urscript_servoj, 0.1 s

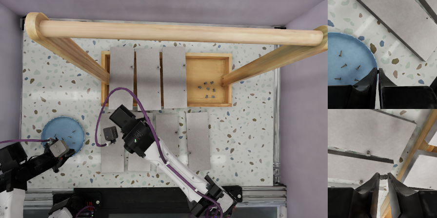R joints 46 131 126 -79 -6 -56, 319 12 108, -1 15 -99, 98 22 2, 13. L joints 24 78 46 -55 46 67, 225 297 85, 33 -64 -70, -74 -63 23, 5. Camera 378 -20 900, 1 -6 -100, -2 -100 5
servoj([0.7981, 2.2890, 2.1957, -1.3737, -0.1040, -0.9837]) # right
rq_move(218) # right
servoj([0.4237, 1.3553, 0.8026, -0.9611, 0.7958, 1.1745]) # left
rq_move(242) # left

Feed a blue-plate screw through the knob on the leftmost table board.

servoj([0.9130, 2.2819, 2.1824, -1.3858, -0.1522, -1.1786]) # right
rq_move(235) # right
servoj([0.4705, 1.2493, 0.6812, -0.9886, 1.0358, 1.3682]) # left
rq_move(255) # left
